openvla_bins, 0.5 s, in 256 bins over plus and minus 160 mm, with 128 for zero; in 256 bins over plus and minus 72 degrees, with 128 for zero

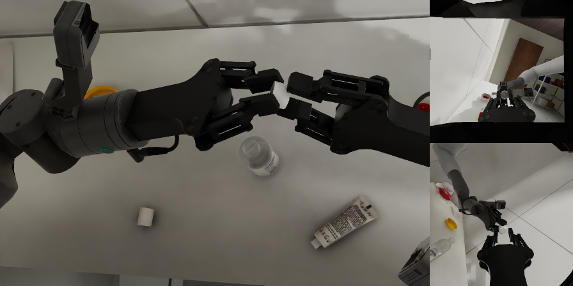R 68 -39 532, -95 -30 -8, 22 -47 -86, 28. L 45 -44 530, 87 -13 -47, -19 79 -58, 20. Camera 701, -27 -22 -94

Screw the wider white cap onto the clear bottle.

124 126 128 128 128 128 85 128 128 128 128 128 128 0
